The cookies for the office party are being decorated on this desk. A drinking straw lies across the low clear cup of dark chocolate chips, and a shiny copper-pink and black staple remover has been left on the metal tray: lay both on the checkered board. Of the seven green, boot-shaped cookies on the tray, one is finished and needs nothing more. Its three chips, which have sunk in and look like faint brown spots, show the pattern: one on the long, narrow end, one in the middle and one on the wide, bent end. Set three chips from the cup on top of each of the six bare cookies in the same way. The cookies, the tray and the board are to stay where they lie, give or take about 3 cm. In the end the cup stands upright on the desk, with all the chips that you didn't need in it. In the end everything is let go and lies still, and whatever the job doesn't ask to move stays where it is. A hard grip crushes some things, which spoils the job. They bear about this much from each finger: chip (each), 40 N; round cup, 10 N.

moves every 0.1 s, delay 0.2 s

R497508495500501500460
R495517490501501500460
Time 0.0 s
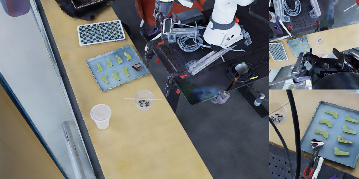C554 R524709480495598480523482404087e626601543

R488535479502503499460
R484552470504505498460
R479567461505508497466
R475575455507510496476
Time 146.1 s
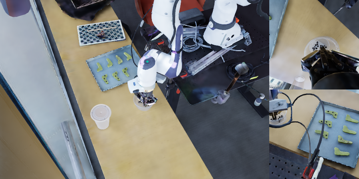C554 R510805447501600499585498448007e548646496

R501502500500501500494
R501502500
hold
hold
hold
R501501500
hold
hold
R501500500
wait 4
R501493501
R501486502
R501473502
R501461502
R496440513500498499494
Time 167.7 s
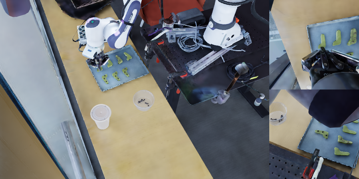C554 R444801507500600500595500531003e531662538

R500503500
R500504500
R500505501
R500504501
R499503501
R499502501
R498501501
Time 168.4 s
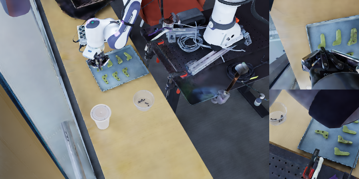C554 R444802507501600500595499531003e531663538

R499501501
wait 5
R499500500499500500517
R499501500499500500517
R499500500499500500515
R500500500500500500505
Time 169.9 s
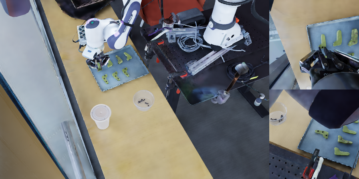C554 R443802507500600500595500531020e531662538

R538448475500507498491
R559455460500516498494
R574464451501523498500
R583475445502529499500
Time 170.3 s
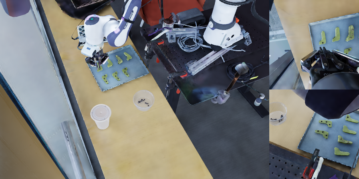C554 R446792500500600498597501526011e533655535

R585484446502533499500
R584488449502536500500
R581488452502538501500
R578487453502537501500
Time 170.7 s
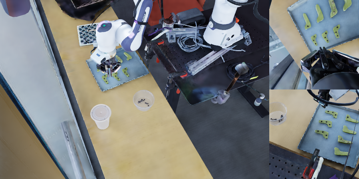C554 R467789480502600498600498497011e539643525

R577486453502536501500
R575486453502532501500
R573486453501529502500
R563489461501520502500
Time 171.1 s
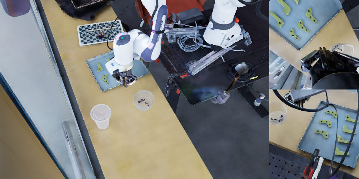C554 R488789462502600499593498463011e546637511

R555492469501513502500
R539496483501508501500
R526500493500506501500
R515501501500504501500
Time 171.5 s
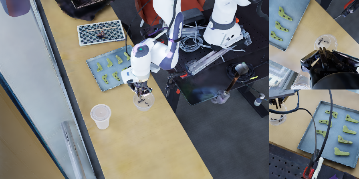C554 R505789448501600500587499450011e552634501

R509503505500503501500
R507503506500503501500
R507503504
R507502503
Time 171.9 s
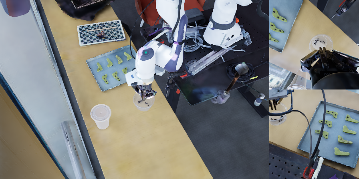C554 R507790447501600500586499449011e554634499

R507501502
R507500502
R506499502
R506499502
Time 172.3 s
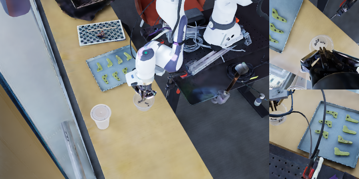C554 R507791447501600500586499448011e553635499

R504498502
R502497502
R500496502
R500496502
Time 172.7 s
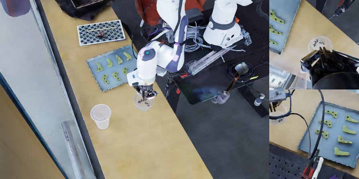C554 R509791447501600499585499447011e554635498

R500496502
R500497501
R500498501
hold
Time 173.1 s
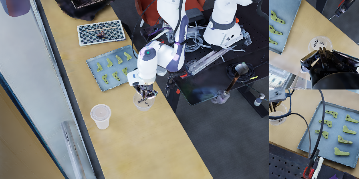C554 R509791448500600500585500447011e554634499

hold
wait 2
R499501500500511500500
R499502501500522500500
R499505501500531500500
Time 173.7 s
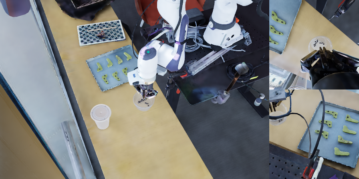C554 R509790448500600500584500445011e554634498

R500508499500535500500
R500512498499537500500
R500516498499538500500
R500521498499539500500
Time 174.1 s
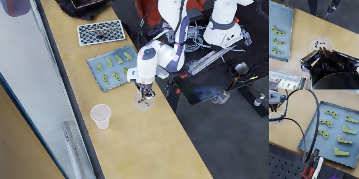C554 R508791449500600501562501421011e556634496

R499526499499539500500
R499530499499527500500
R499533498499516499500
R498530498500508499500
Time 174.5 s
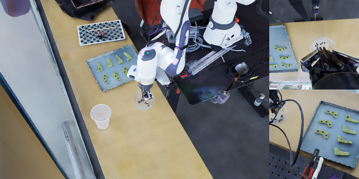C554 R509794450499600500529500404011e557636493

R497525497499504499500
R495519495
R496514494
R496512493
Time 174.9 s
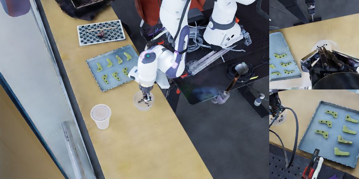C554 R510800451500600501524501403011e556639491

R496511494
R496512494
R496513494
R497514495
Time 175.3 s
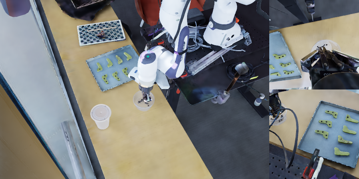C554 R509800451500600500524500403011e555640490

R498513495
R498511495
R498510495
R498508496
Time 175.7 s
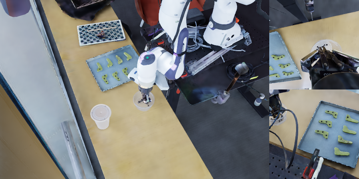C554 R509802451500600500523500403011e555641490

R498508496
R499509496
R499510496
R499510496
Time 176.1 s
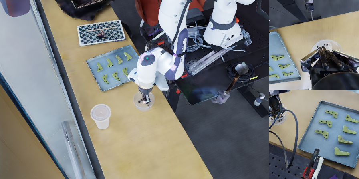C554 R509802451500600500523500403011e554642490

R499510496
R499509496
R499508497
R500507497
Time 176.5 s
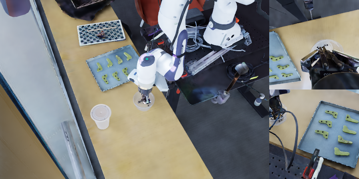C554 R509804451500600500522500403011e554643489

R500506497
R500505497500500500490
R500505497500500500490
R500505497500500500492
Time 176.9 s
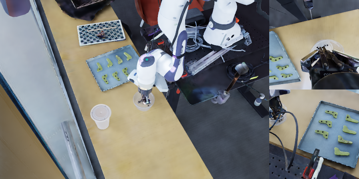C554 R508804451500600500522500403008e554644489

R500506498
R501506499
R501506499
R501506499
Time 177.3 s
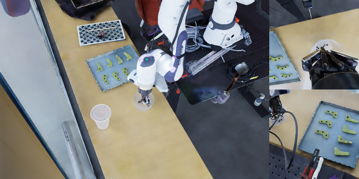C554 R508804450500600500522500402000e554644489

R501506499
R501506499
R501506499
R501505500
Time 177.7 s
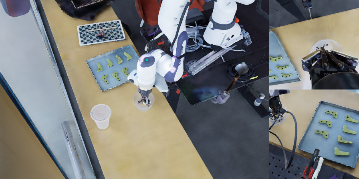C554 R508804450500600500522500402000e554643489

R501505500
R501504500
R501504500
R501504500
R501504500
R501504500
R501504500
R501504500
R501504500
R501504500
R501504500
R501504500
R501504500
R501504500
R501504500
R501504500
R495489498e502493504
R485460495e508474513
R480445495e512464519
R485448499e512465518
R493458505
R501473509501499498500
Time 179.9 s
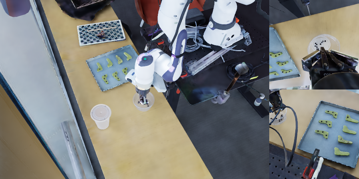C554 R503797446498600499522499402000e555641490

R506485511501499497500
R508490511502499497500
R507490511502499497500
R505489508
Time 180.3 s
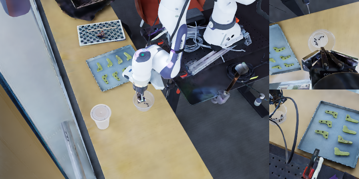C554 R502793447498600499522500402000e557637491

R504489505
R503492502
R503496500
R502500499
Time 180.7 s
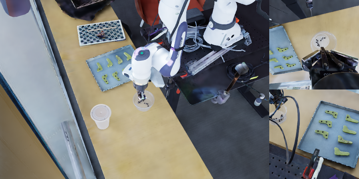C554 R503791449500600501522501403000e557635493

R500502499
R499503499
R498503499
R498503499
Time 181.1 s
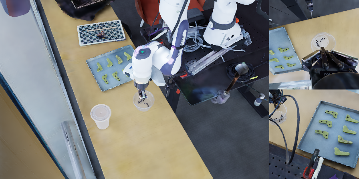C554 R504790449500600500522500403000e558634493

R498503499
R498503498
R498503498
R498503498
R498503498
R502507498499510500514
R507512498499520501512
R510517498499528501509
R513522497500532502500
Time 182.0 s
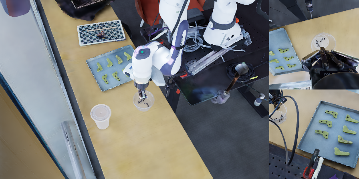C554 R504791449501600500516500401013e558635492

R510524499501524502500
R505525501501515503500
R500519502500508503500
R496514503500505503500
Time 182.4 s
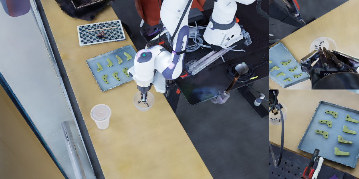C554 R509797449503600500492500400012e557638490

R493508502500504503500
R493503500500503503500
R493501499500503503500
R494500498500503503500
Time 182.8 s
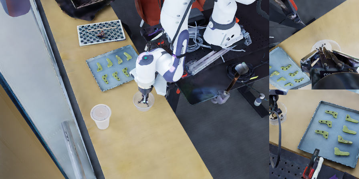C554 R510801450503600500490500400012e557641488

R494502499500503503500
R494503499500502503500
R495505499500502503500
R496506499
R497505499
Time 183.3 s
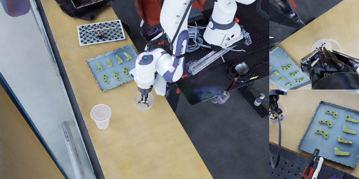C554 R509801450502600500489500401012e556641488

R497504499
R497502498
R497501498
R497502498
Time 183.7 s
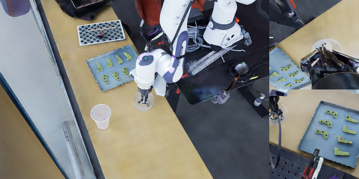C554 R509802450501600500489500401012e556642488

R497503499
R498505499
R498505499
R497504499
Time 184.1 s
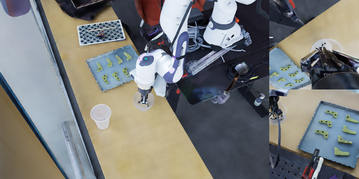C554 R509803450501600500489500401012e556642487

R497503499
R497502499
R498501500
R498502500
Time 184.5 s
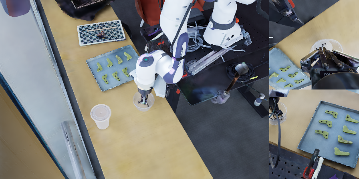C554 R508804450501600500489500401012e556643487

R499504500
R500505500
R500505499
R499505500
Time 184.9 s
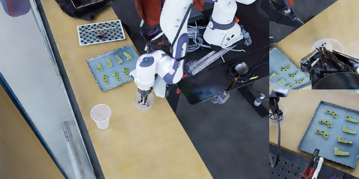C554 R508804450500600500488500401012e556644486

R499504500
R499503500
hold
R499502500500500500488
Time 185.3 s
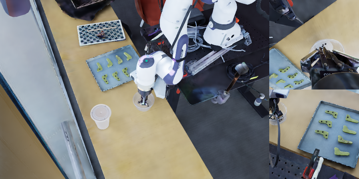C554 R508805449500600500488500401012e556645486

R500502500500500500488
R500502500500500500491
R500501500500500500493
R500501500500500500493
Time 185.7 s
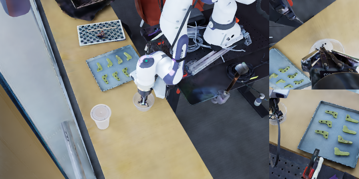C554 R508805449500600500488500401007e556644486

R500500500500500500493
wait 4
R501493500
R502486500
R502472500
R502458500
R492439511
R486425525
R470437548502507497494
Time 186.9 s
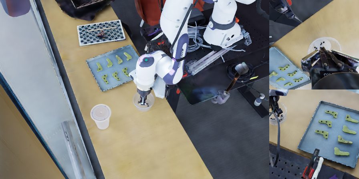C554 R505800448497600499488498401007e557641488

R457454567501512496493
R448474579501521496493
R443489583500527496493
R441496578500533496493
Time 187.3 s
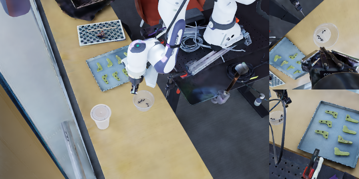C554 R491786461497600500474499403007e557634495

R439499570499536497493
R437501565499538497493
R435503563499538497494
R434505564499534497493
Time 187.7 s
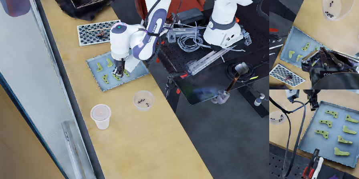C554 R472785487497600501442499419007e549636504

R432507564499531497493
R439519557499520497493
R446531549499512497493
R464538530498505497493
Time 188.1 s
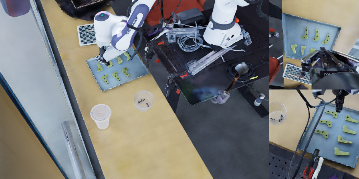C554 R452787507497600501419498441007e542645510

R479540515498502497493
R490532501498500497493
R496521495498500497493
R497508494498500497493
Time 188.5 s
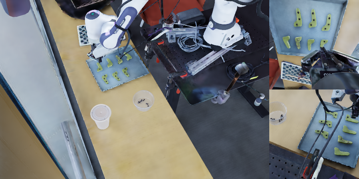C554 R444798516498600502416499446007e535656514

R498500496498500498493
R500496498498500498493
R502495499498500497493
R503497499498501497493
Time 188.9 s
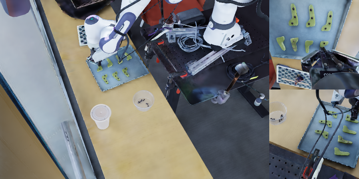C554 R442801515497600502417499445007e534661514

R504498500498501497493
R503500500498501497493
R503501500498500498493
R502501501498500498493
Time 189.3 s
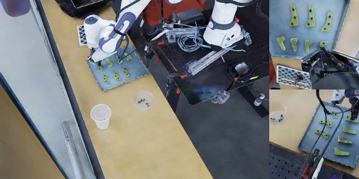C554 R442801515498600502417500445007e534661514

R502501501
hold
hold
R501500500
